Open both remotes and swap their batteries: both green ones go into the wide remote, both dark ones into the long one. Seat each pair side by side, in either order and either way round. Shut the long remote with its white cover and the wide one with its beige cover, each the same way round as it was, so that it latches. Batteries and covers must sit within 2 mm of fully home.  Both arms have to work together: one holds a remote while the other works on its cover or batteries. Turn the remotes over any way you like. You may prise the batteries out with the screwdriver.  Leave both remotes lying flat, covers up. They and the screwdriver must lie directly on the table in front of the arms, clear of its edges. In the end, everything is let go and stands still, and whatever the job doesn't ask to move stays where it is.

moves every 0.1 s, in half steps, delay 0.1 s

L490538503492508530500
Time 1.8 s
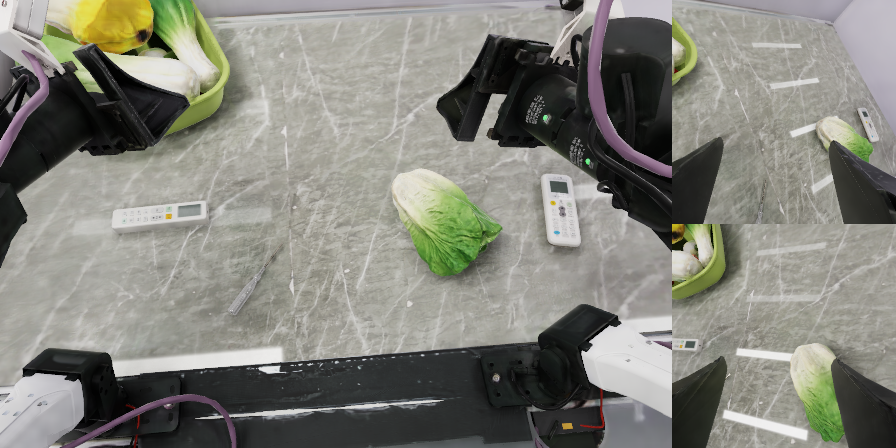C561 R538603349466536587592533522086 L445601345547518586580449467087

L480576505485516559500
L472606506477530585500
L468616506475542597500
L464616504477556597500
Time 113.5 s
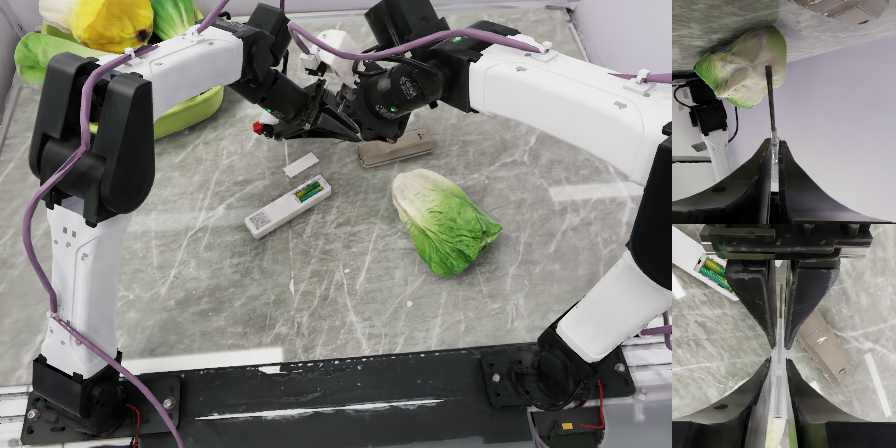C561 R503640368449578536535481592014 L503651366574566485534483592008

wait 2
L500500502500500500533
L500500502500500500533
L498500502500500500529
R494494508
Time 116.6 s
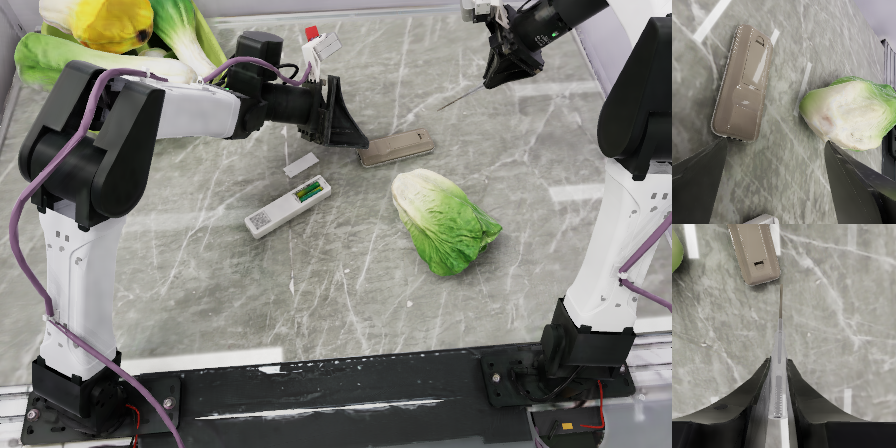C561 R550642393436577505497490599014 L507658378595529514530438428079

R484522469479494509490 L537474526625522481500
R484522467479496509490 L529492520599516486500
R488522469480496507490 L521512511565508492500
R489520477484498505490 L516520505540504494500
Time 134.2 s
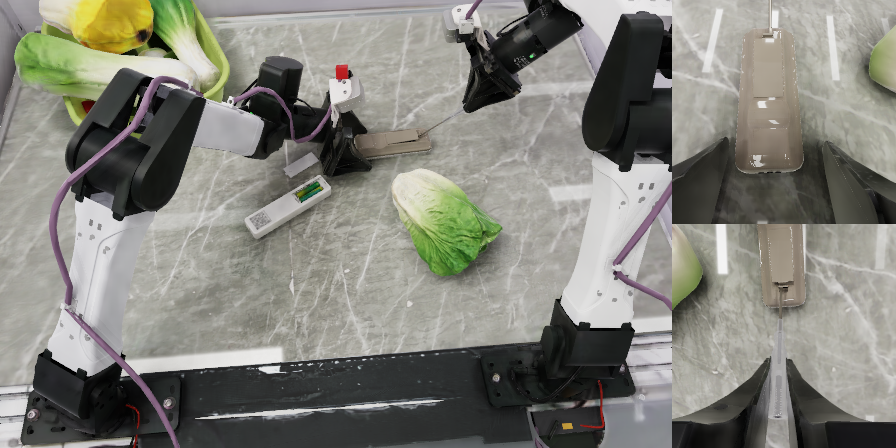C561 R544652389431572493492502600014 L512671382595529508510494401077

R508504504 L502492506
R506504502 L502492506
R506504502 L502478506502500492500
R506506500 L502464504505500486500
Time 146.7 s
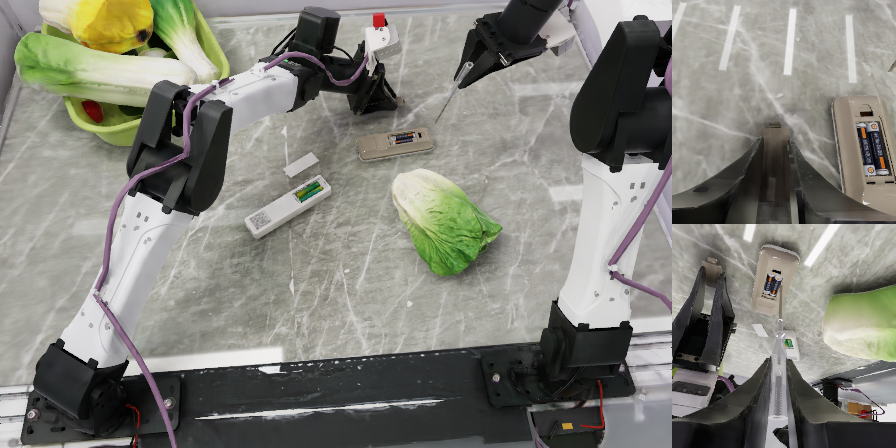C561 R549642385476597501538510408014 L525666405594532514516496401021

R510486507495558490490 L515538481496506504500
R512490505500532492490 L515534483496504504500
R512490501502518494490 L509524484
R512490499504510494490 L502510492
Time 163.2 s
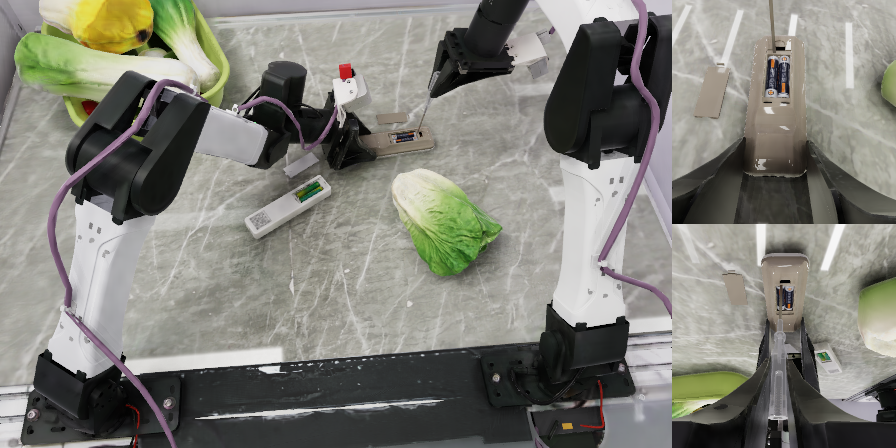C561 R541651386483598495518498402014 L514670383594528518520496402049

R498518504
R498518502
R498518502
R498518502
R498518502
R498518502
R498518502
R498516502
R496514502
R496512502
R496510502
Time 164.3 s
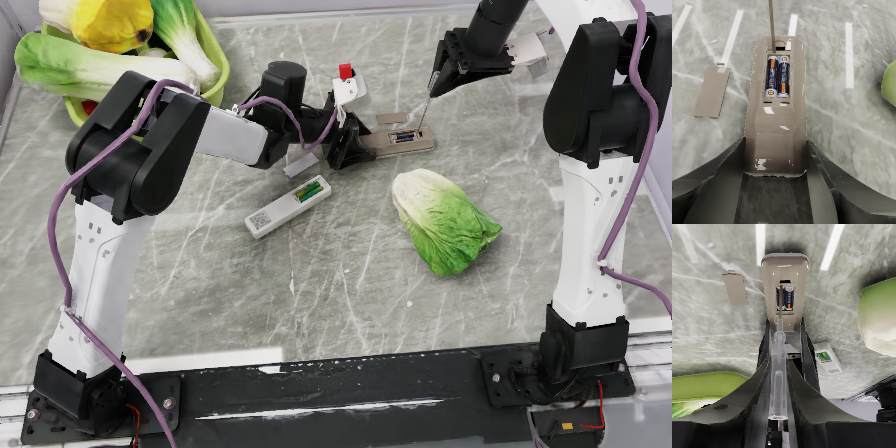C561 R541651386483598495518498402014 L514670383594528518520496402049

R496510500
R494510500
R494510500500500500490
R492510500
R492510500
R492510498
R492512498
R494514498
R494516498496498500490
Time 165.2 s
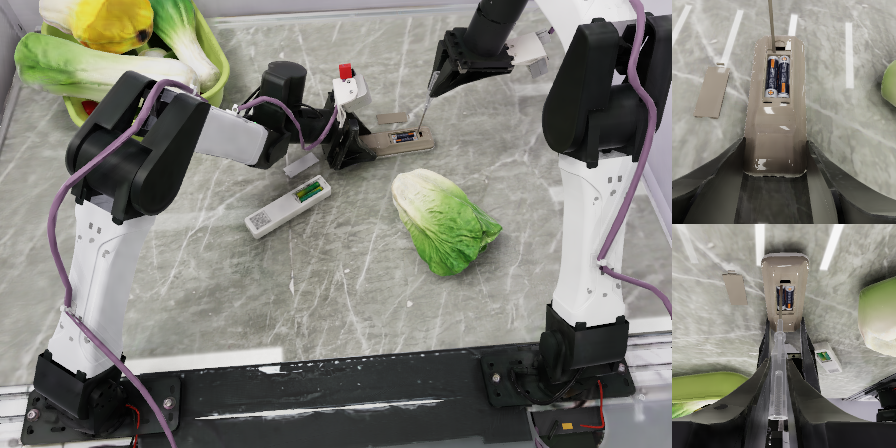C561 R541652387483598495518498402014 L514670383594528518520496402049

R496512500
R498504498
hold
hold
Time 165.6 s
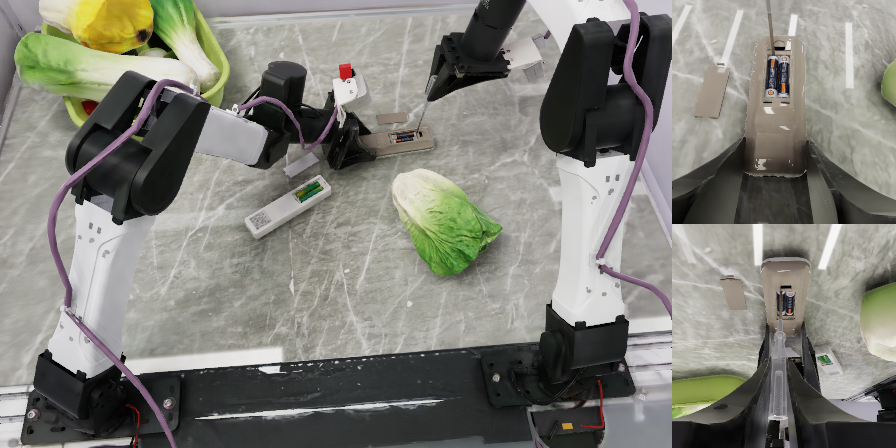C561 R541653386483598493518496402014 L514670383594528518520496402049

hold
R506500500500502506490
R514504499501504512490
R522506499501506518490
R524508497501506522490
R524510501499504526490
R526510501498500528490
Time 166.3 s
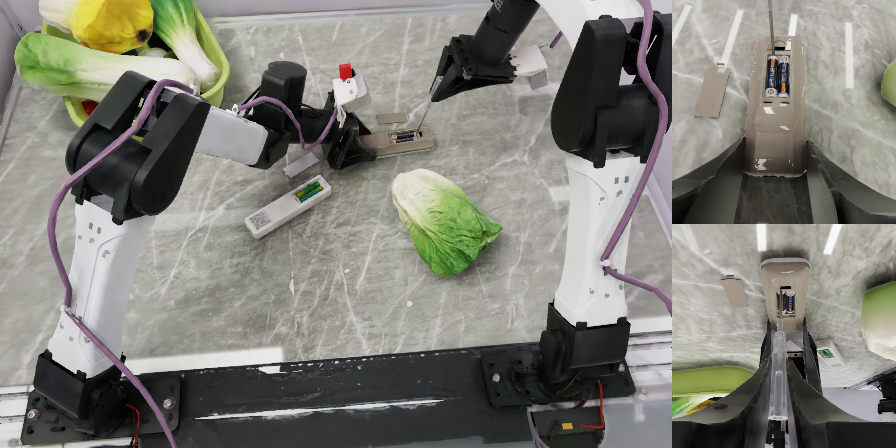C561 R542654386474596494516498401014 L514670383594528518520496402049

R526512501498500530490
R528512504496500532490
R522510503497500524490
R520508503497500524490
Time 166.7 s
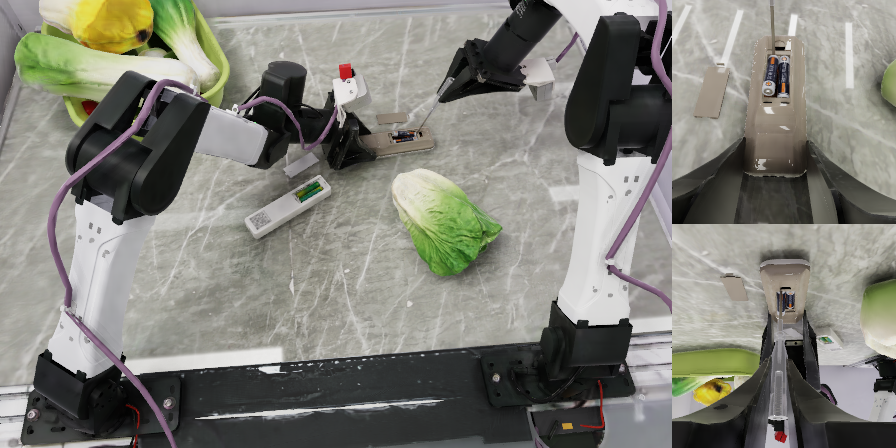C561 R545656386460591492515498401014 L514670383594528518520496402049

R520508503499498522490
R520506503499498520490
R522506501499500522490
R524504501499500522490
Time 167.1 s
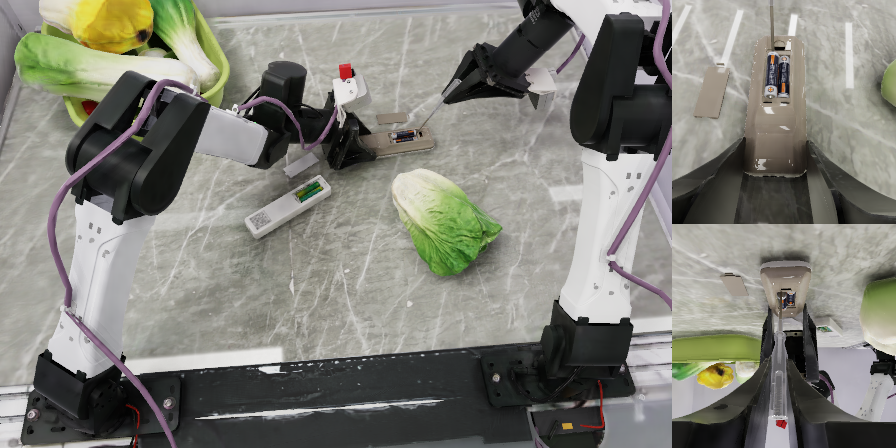C561 R546657387451586490516498401014 L514670383594528518520496402049

R522504501499500522490
R520500501499500516490
R516496499499500510490
R512494499
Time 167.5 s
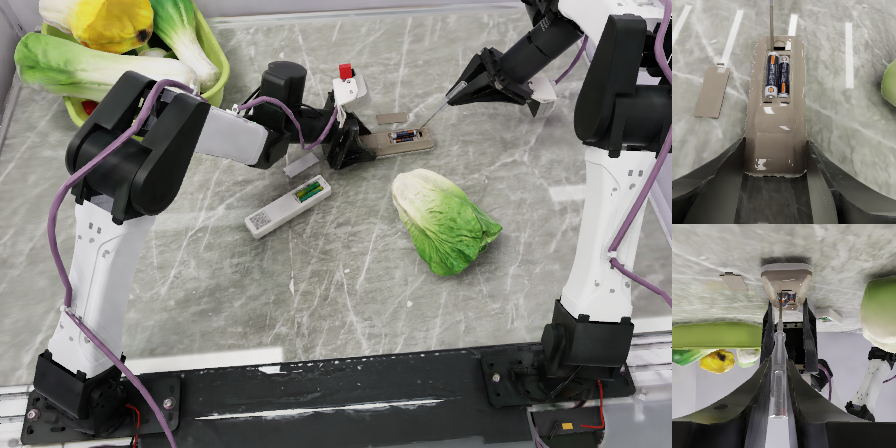C561 R547659387442581489516498401014 L514670383594528518520496402049

R512492499
R512492499
R512492499
R512494501
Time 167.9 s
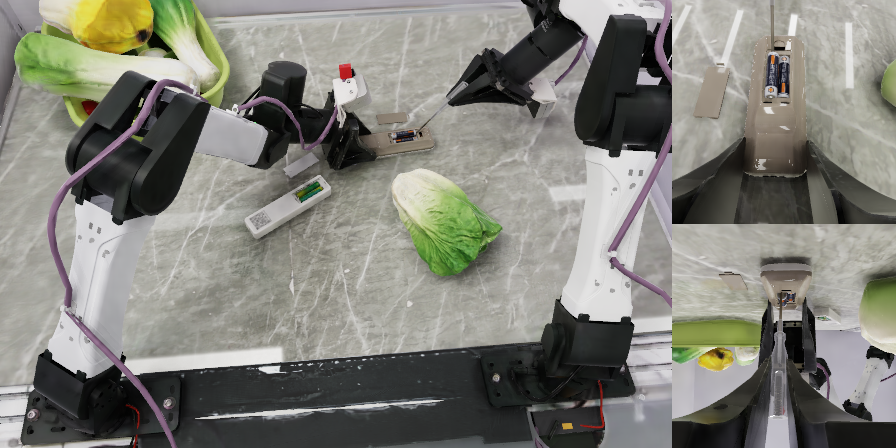C561 R548659387441580489517499401014 L514670383594528518520496402049

R510494501
R506494502
R504498502
R502498504
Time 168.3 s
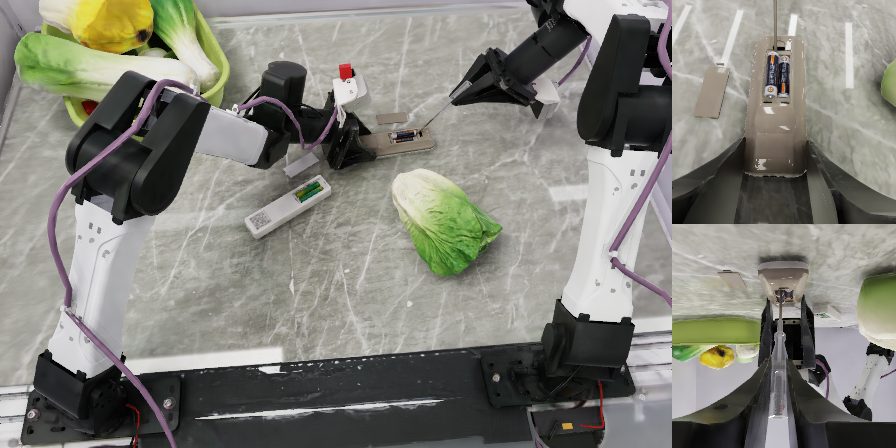C561 R549658387441580489516498401014 L514670383594528518520496402049

hold
hold
hold
hold
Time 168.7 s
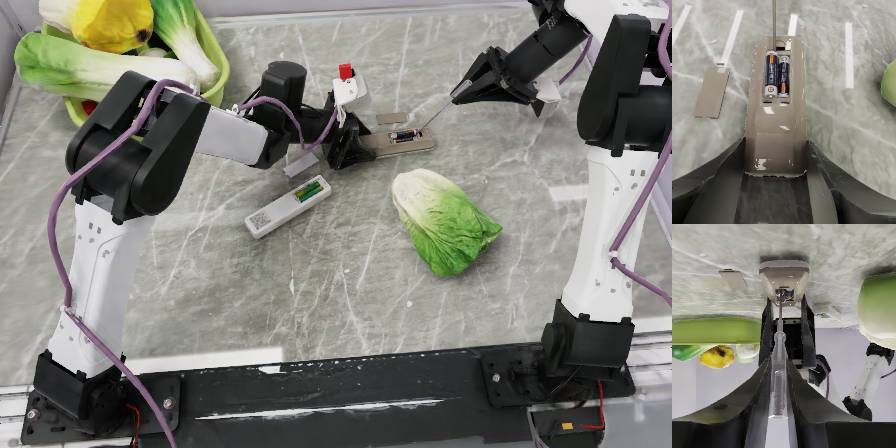C561 R549658387441580489516498401014 L514670383594528518520496402049

hold
R506494502
R510486503
R516480503
R516478501
R516478497
R508476492494500504490
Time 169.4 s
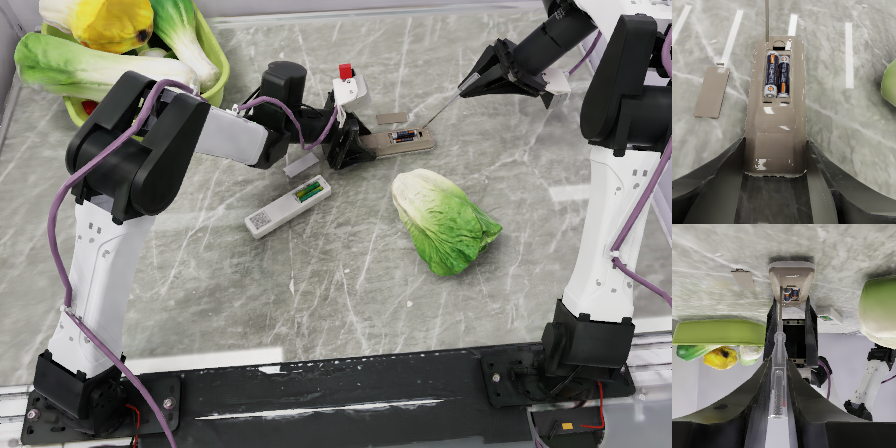C561 R553656389444582492515501401014 L514670383594528518520496402049

R481470481497500488490
R460466472502500470490
R444462467507502452490
R430444464515502445490
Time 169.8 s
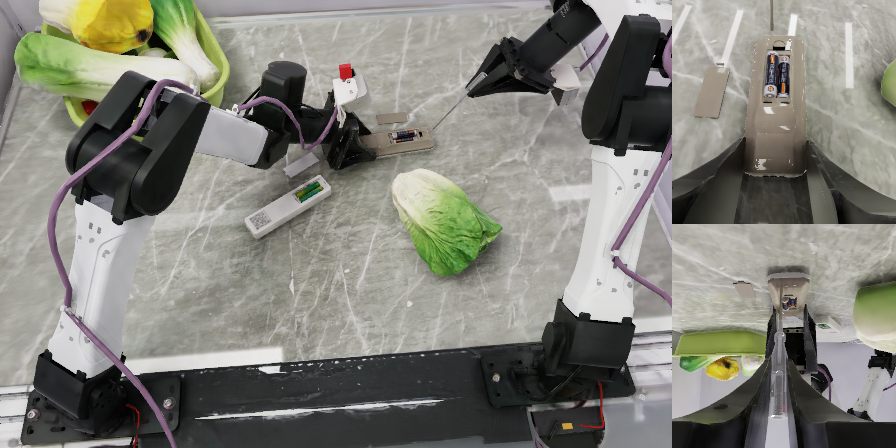C561 R555656388452587491515498401014 L514670383594528518520496402049

R429434472521506439490
R437444472519508439490
R465468482512512457490
R487484487507512474490
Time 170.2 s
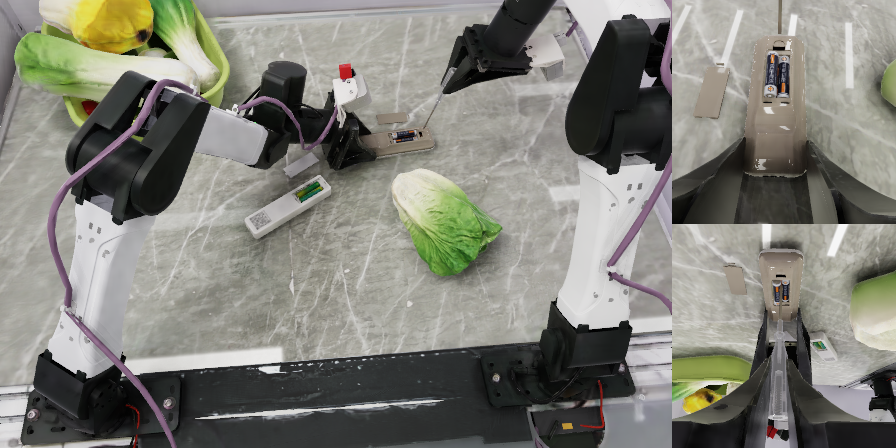C561 R543647384482598499519502402014 L514670383594528518520496402049

R502488492503512488490
R506486492502510494490
R498482492504506500490
R493482490
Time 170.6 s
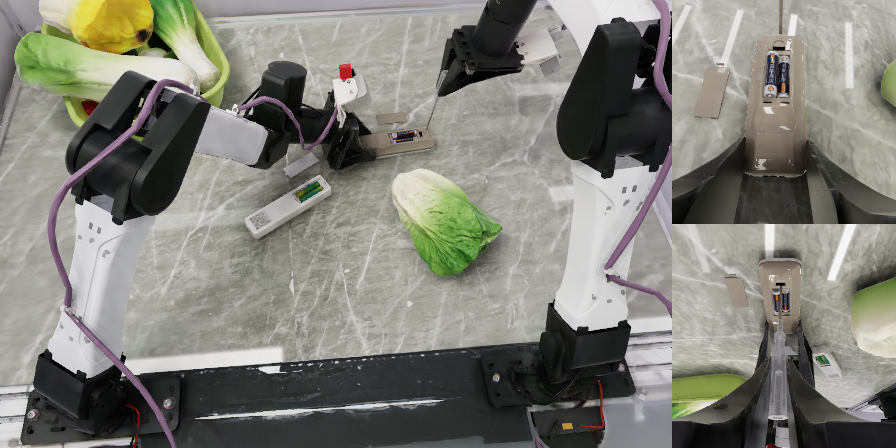C561 R544648384488599500515502401014 L514670383594528518520496402049

R491482489
R490482493
R492488500
R494498500
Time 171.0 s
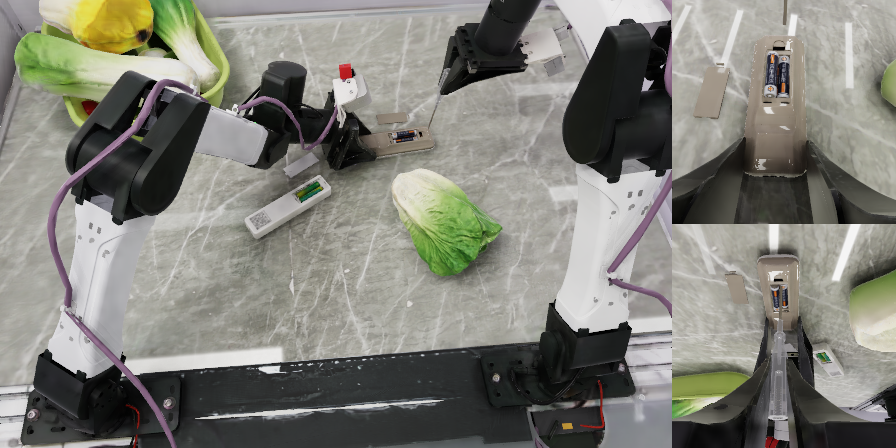C561 R544645383488599502513504401014 L514670383594528518520496402049

R494506500
R496506500
R496504500
R498504500
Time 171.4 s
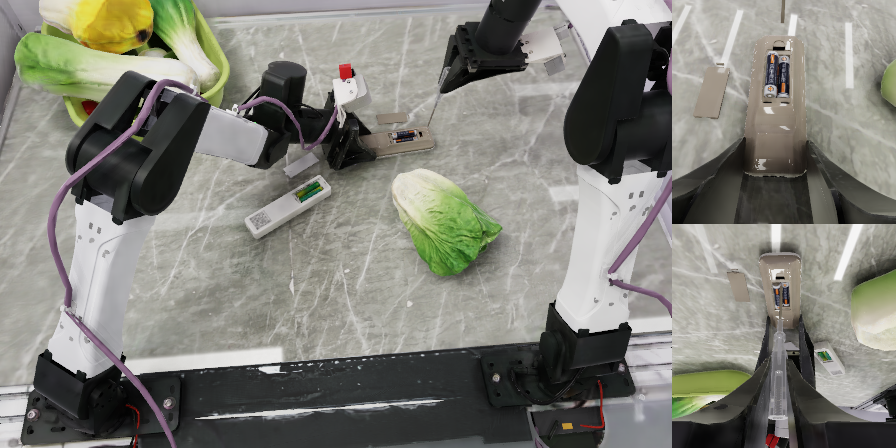C561 R544645383487599503513504401014 L514670383594528518520496402049

R498504500
hold
R500504500
hold
R500504500
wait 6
R496510500496498498490
R492516502
R488520501494496498490
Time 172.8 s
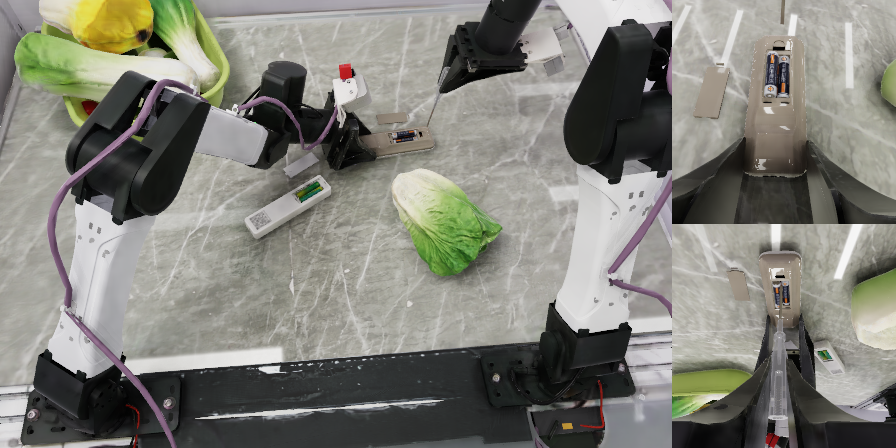C561 R544646383487599502513503401014 L514670383594528518520496402049

R486518501494496500490
R486510501
R488508501
R486506501498496500490
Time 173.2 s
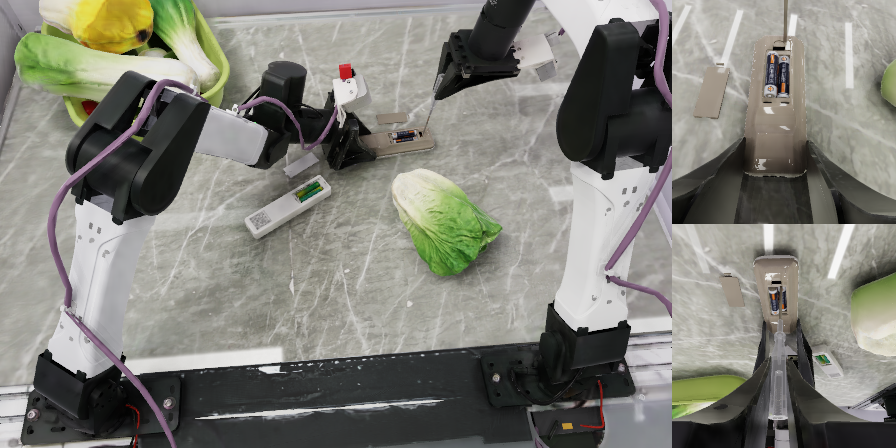C561 R542649383487599499514500401014 L514670383594528518520496402049

R486506501
R488506503
R492502502
R494498502
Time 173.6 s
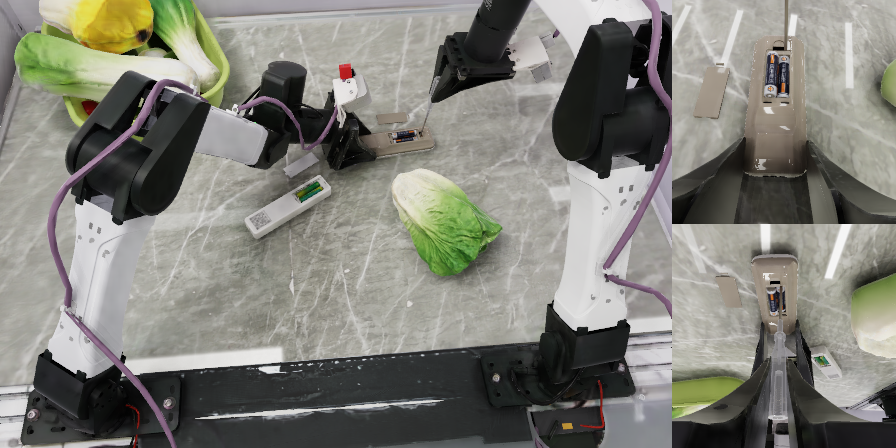C561 R541650383488599497515499401014 L514670383594528518520496402049

R496496502
R496496502
R496496502
R496498502
hold
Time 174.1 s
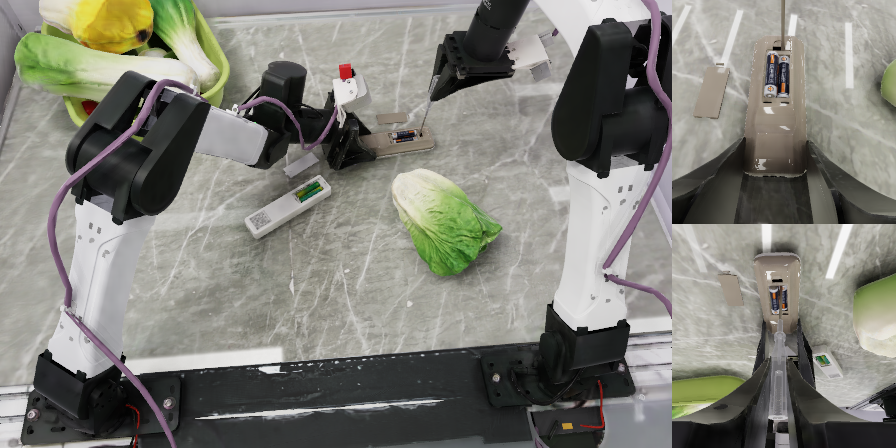C561 R541650383487599498515500401014 L514670383594528518520496402049

hold
hold
hold
hold
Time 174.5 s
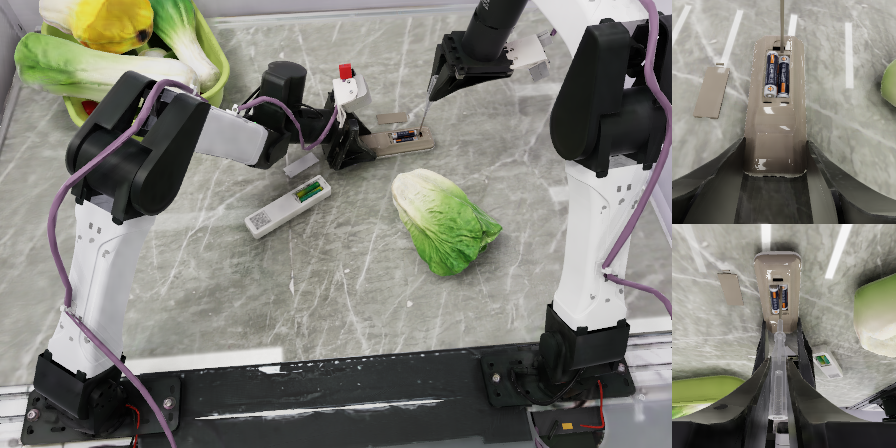C561 R541650383488599498516500401014 L514670383594528518520496402049

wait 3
R500502500
R500504502
R500506502498500500490
R500508502
R498508502
R496504502
R496502502
R496506502498498500490
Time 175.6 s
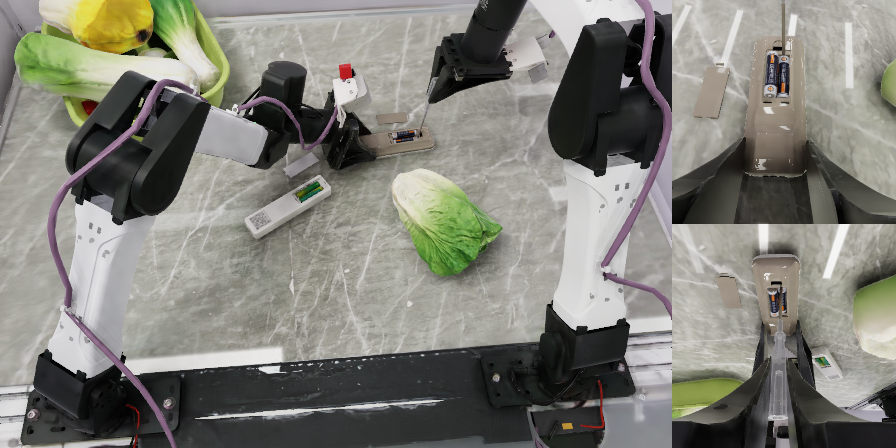C561 R541651383488599497516499401014 L514670383594528518520496402049

R496512504
R496516504496500498490
R498518504
R498520504
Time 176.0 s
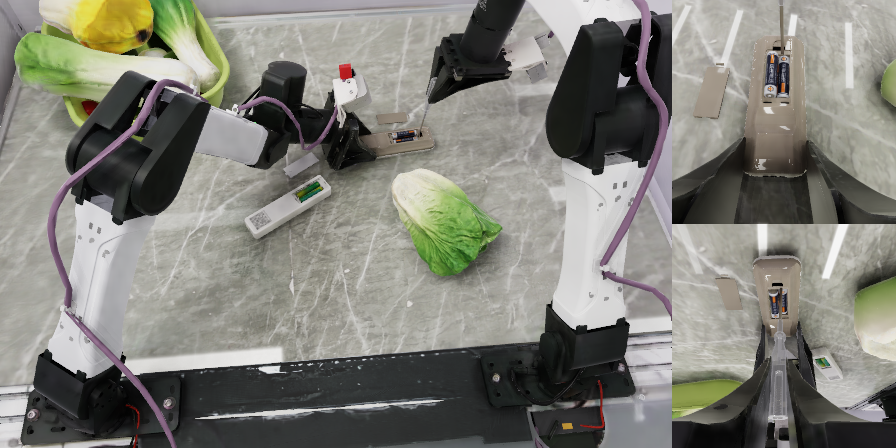C561 R540651384488599496516498401014 L514670383594528518520496402049

R498524504496500500490
R498524504
R498524504
R498522502
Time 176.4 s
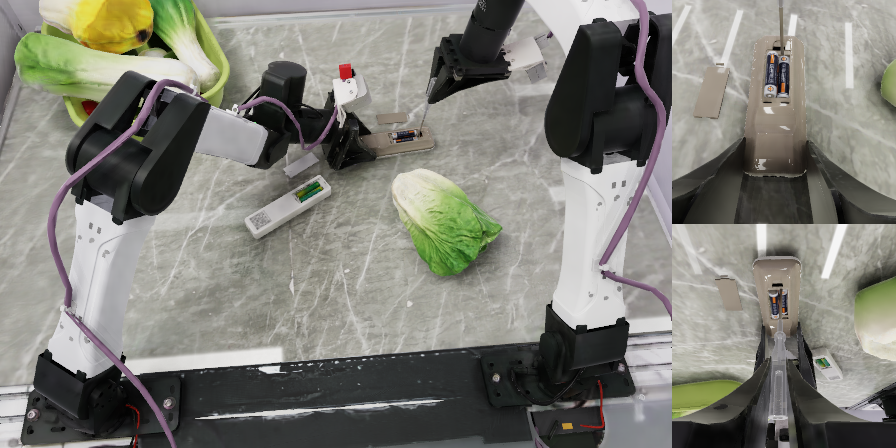C561 R540652384488599495516497401014 L514670383594528518520496402049

R498522502
R498522502
R498522502
R498520502
R498520502
R498520502
R498522502
R498526504496500498490
R498528504
R498532504494500498490
R498532504494500498490
R498530502494500498490
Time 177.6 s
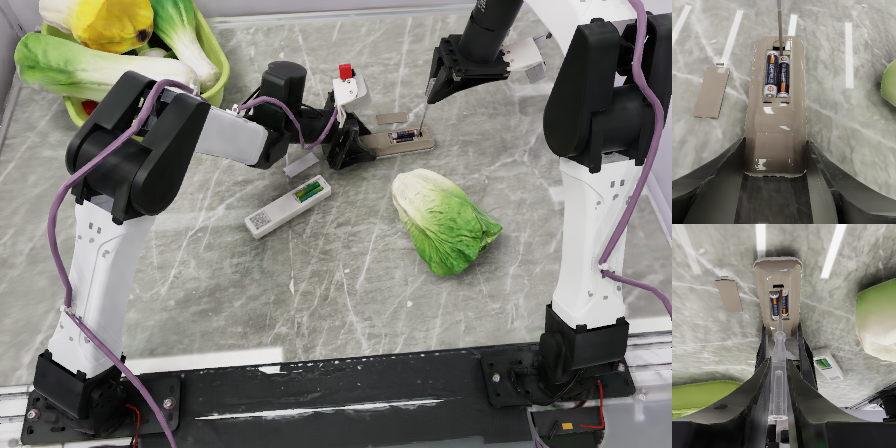C561 R540652384488599495516497401014 L514670383594528518520496402049

R498530500494500498490
R498530500494500498490
R498528500494500498490
R500528500
R500528500
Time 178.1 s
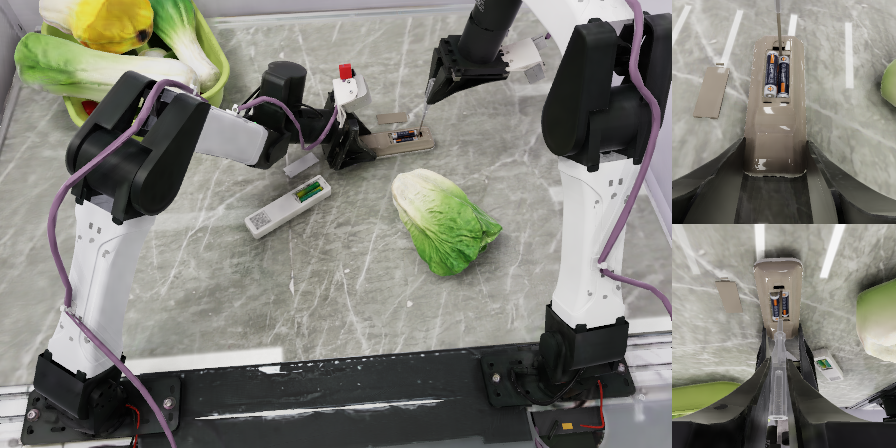C561 R540653384488599494516496401014 L514670383594528518520496402049

R498526500
R500526502
R508522498498500508490
R516518497497500516490
R524516493499500524490
R525510487498500528490
R525512489498500530490
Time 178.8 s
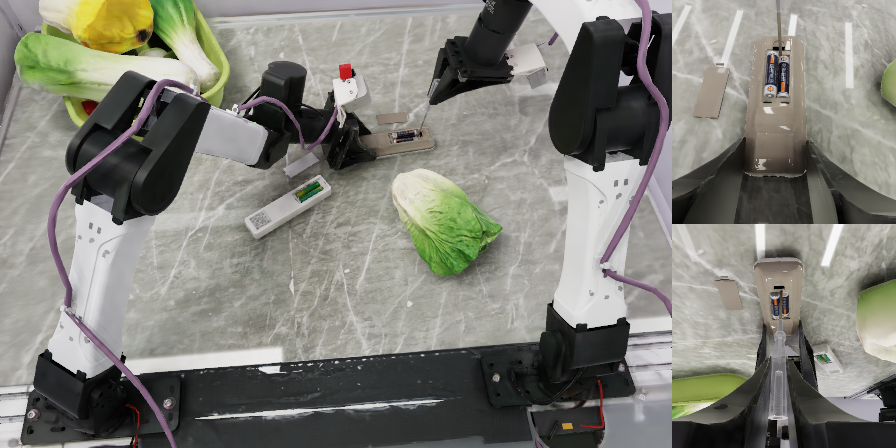C561 R542654384480598494516497401014 L514670383594528518520496402049

R524512493496498530490
R524512493496498530490
R522512495494498530490
R522514493494498530490
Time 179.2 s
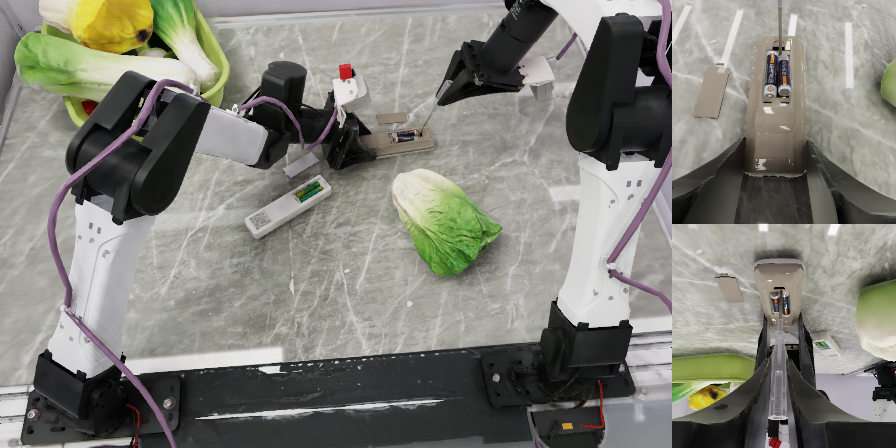C561 R544655385465594494516499401014 L514670383594528518520496402049

R522514495492498530490
R520508493495498524490
R518506493495498522490
R518506493495498522490
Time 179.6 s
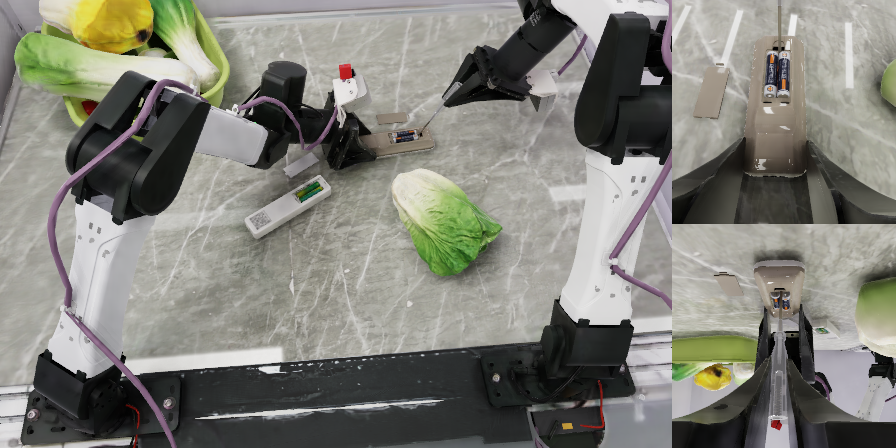C561 R546657385452587491516499401014 L514670383594528518520496402049

R518504493495498520490
R516502493495500514490
R512498493498500506490
R508494492
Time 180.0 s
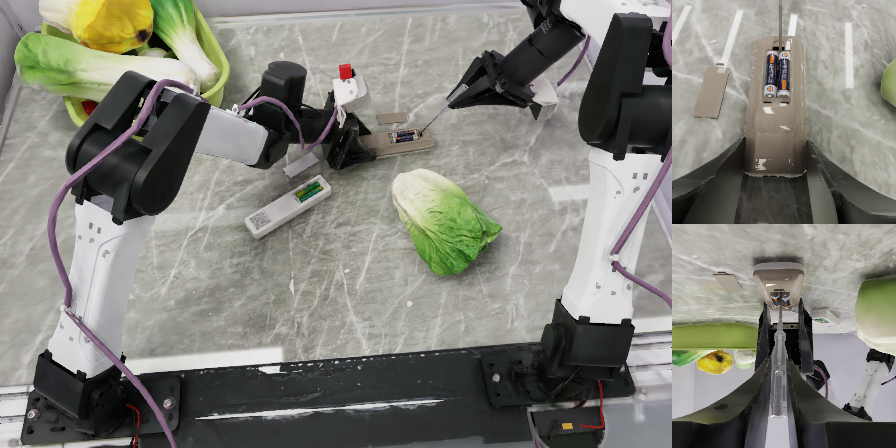C561 R547659385443582490516499401014 L514670383594528518520496402049

R510494493
R510496493
R510496493
R508496492
R508496492
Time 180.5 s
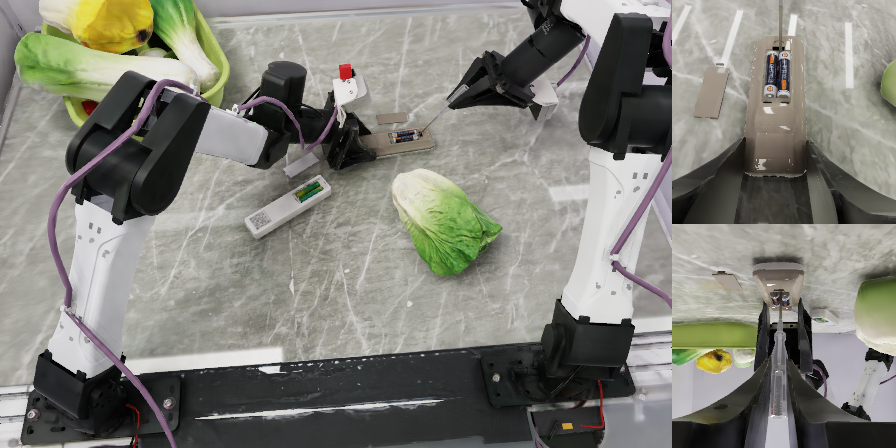C561 R547659385443581490516499401014 L514670383594528518520496402049

R506494492
R506494494
R506494494
R504494496
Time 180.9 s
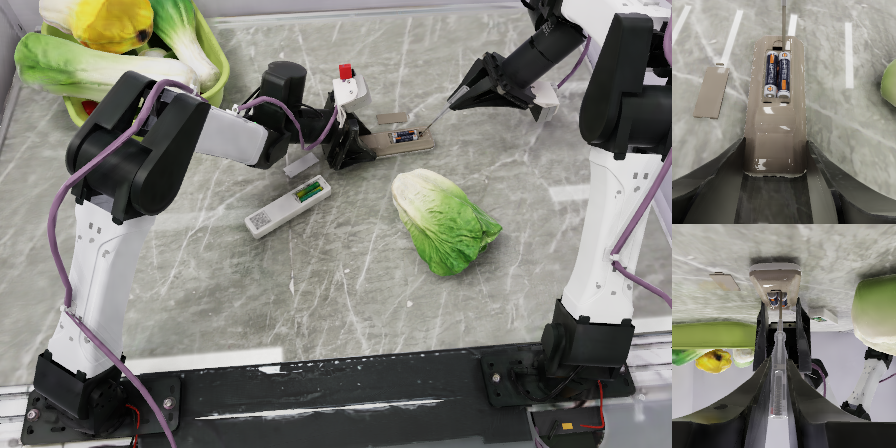C561 R548659384443581489516498401014 L514670383594528518520496402049

R504494498
R504494500
R502494502
R502494504
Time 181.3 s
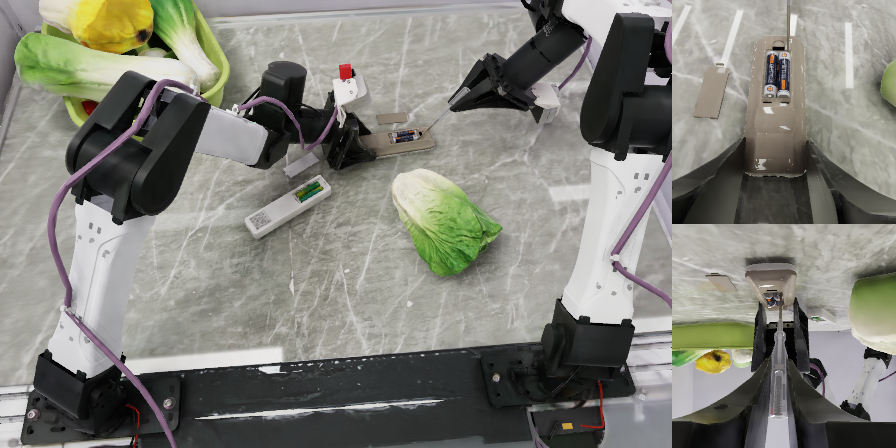C561 R548659384443581488516497401014 L514670383594528518520496402049

R502494504
R502496504
R502498504
R500498504
R500498504
R500498504
R500498504
R500498504
R500498504
R506492504
R510484505
R514476507
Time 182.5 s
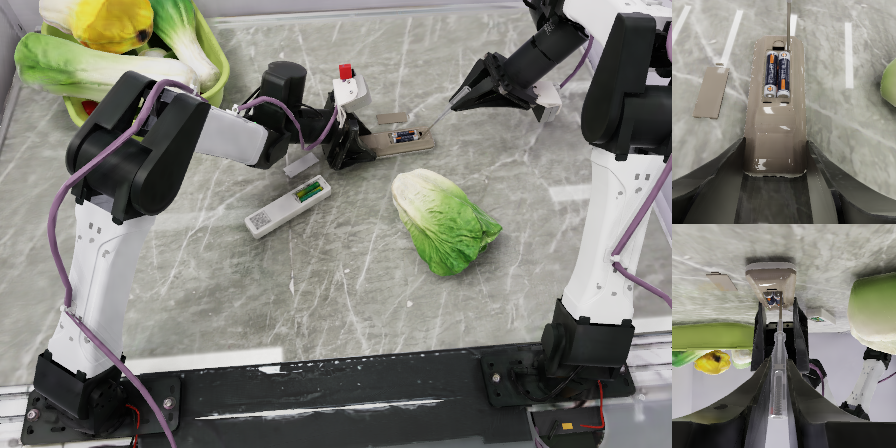C561 R548658384444582489516498401014 L514670383594528518520496402049

R518472507
R518470505
R514474501
R500472496500498506490
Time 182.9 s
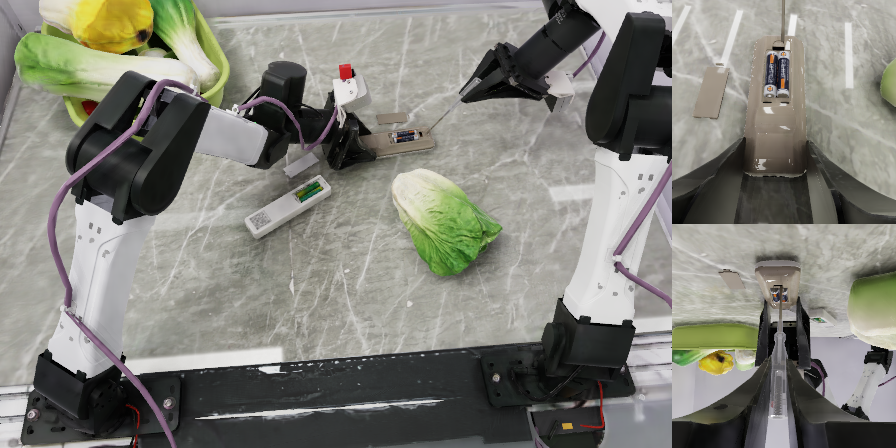C561 R553655385447584492515500401014 L514670383594528518520496402049

R490470493500496508490
R484468493502496508490 L498500500500498502530
R482458497506498508490 L498500500500498502530
R482456497508498508490 L494480502502498494526
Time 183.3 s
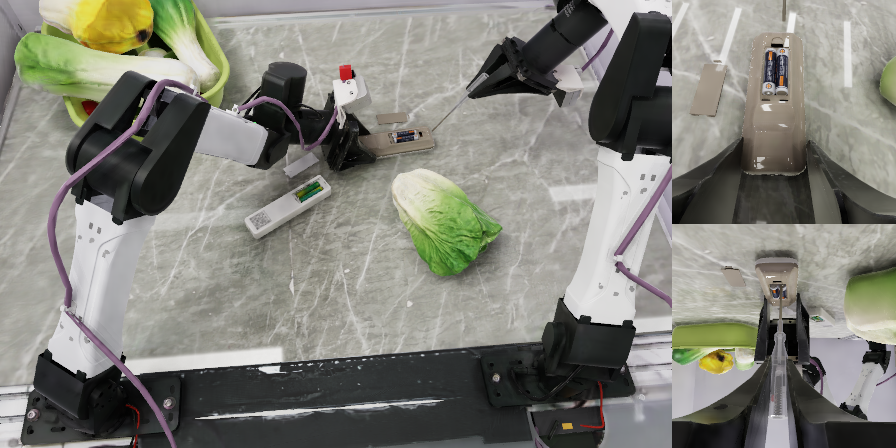C561 R554652385448585492516500401014 L514671382594528517519495402063

R500500500500500500490 L500500500500500500500
R500500500500500500490 L500500500
R498508500
R492504502
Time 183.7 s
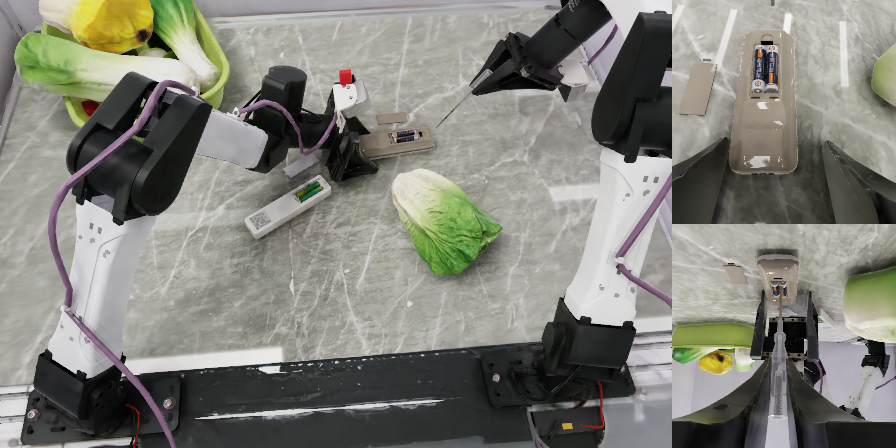C561 R556651385450586493516502401014 L514671381595528515518495402077

R488502501498500508490
R486500501498500508490
R486500501498500508490
R486494501500500508490 L500474506502500498500
R486486501504500508490 L502450508508500496500
R486478501506500508490 L503428510512500493500
R488472501508500508490 L505404512517500491500
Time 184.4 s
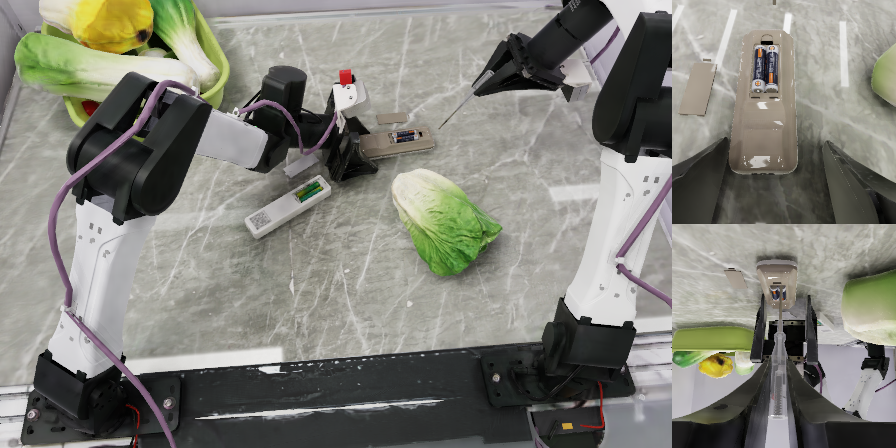C561 R556651385451587493516501401014 L514671381595528515518495402077

R488466501510500507490 L505384514521500489500
R488464501510500507490 L507362518525500485500
R488468501510500507490 L486364505527492481500
R488474501506500506490 L464364492531484480500
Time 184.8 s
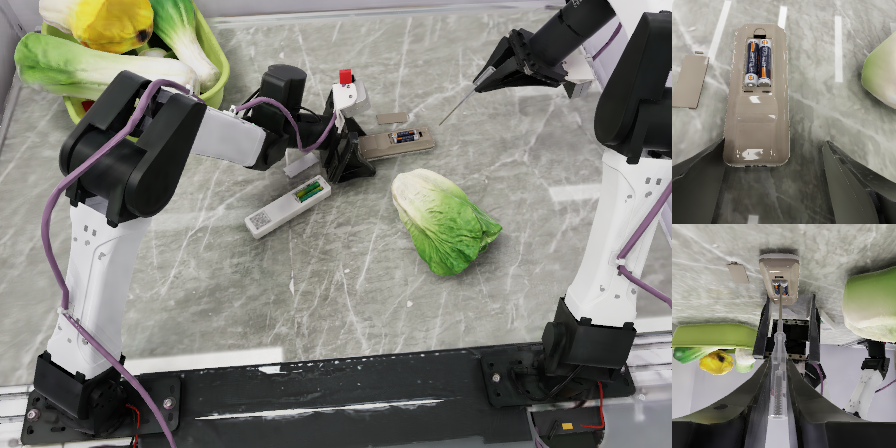C561 R556648385451587496516504401014 L513671379594531514518491402077

R488480503504500508490 L463366490533482478500
R488484503504500508490 L458364498538478474500
R488484503504500508490 L455364510542474472500
R488484503504500508490 L455366516544476472500
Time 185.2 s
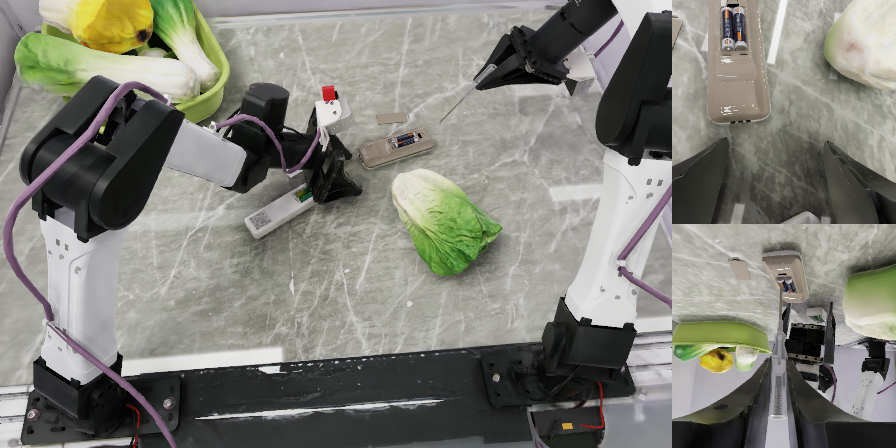C561 R556648385451587496516505401014 L505671368593533518524487404077

R464482492506494504490 L449364515544474472500
R464484492506494502490 L470362536546480473500
R472486492 L487364545546484475500
R478492493 L507364560546490475500
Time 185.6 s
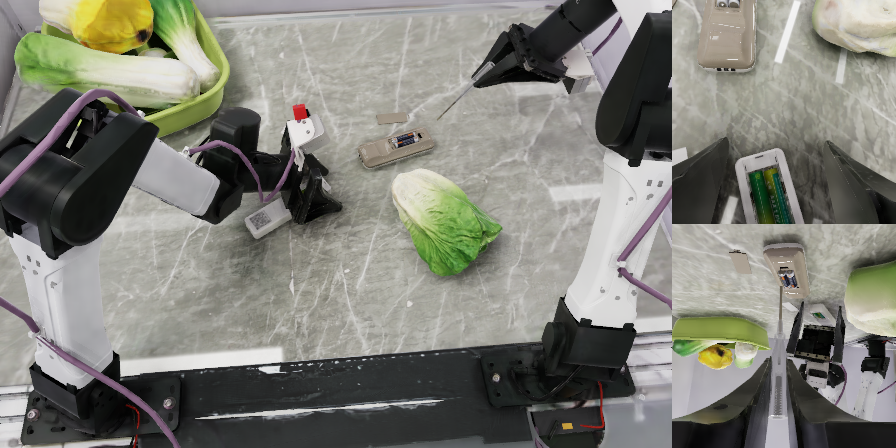C561 R554645385450587498518508402014 L496670361591532527533486407077

R488502495 L511370559545492477500
R467506486498496498490 L488372537543488476500
R455504479500494496490 L474374527543484476500
R433500472502490492490 L454380505541478476484
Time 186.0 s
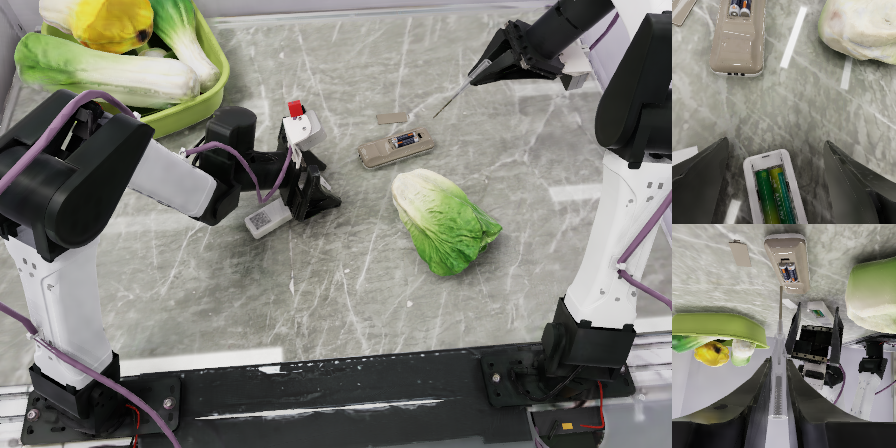C561 R552645384450587498519508402014 L495668362590530530535487407077

R424492470505488488490 L444390495539476476484
R435492476507490488490 L448400497537478478488
R437498476507490486490 L446400497535476478500
R439504475505490484490 L446396499537474478500
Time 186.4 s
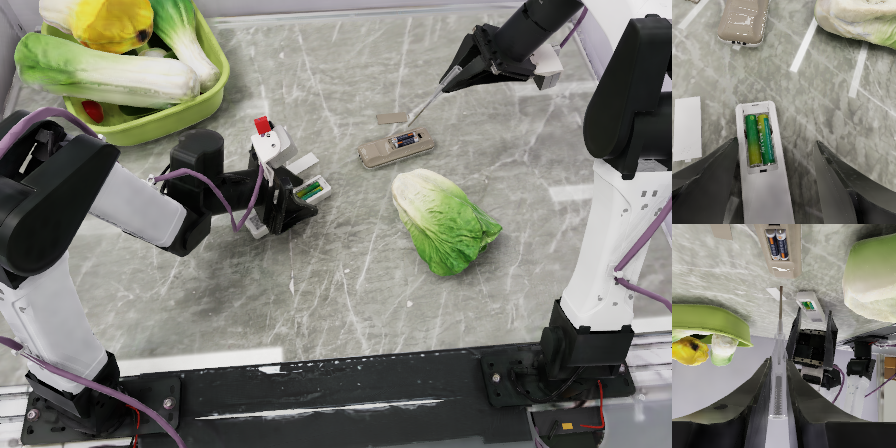C561 R539642379453588496528511405014 L484665354587528540545488412062

R445508477505492484490 L450400499537476478500
R435504474505490484490 L446402497537476478500
R431502472505490484490 L446406497537476478500
R445502479505492484490 L454410503537478480500
